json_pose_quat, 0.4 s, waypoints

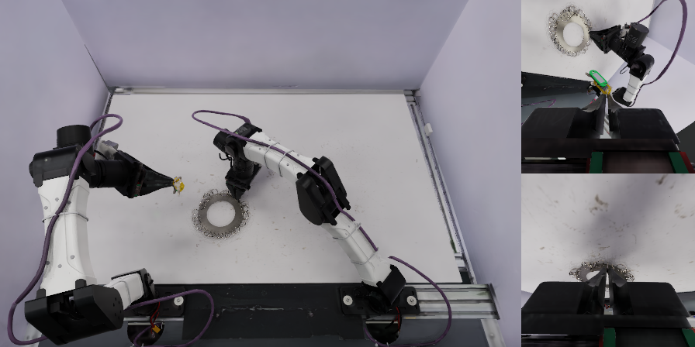R 312 75 25, 2 4 -100, -48 -87 -4, 2. L 212 221 286, 41 -59 -69, 65 -34 68, 3. Camera -172 9 946, 52 0 -86, -1 -100 0
{"right": {"position": [0.312, 0.075, 0.025], "rotation": [0.020, -0.968, 0.250, -0.004], "gripper": 0.002}, "left": {"position": [0.212, 0.221, 0.286], "rotation": [0.390, 0.817, 0.422, 0.051], "gripper": 0.003}}

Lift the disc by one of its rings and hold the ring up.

{"right": {"position": [0.313, 0.076, 0.030], "rotation": [0.026, -0.968, 0.250, -0.007], "gripper": 0.000}, "left": {"rotation": [0.391, 0.817, 0.421, 0.051], "gripper": 0.000}}
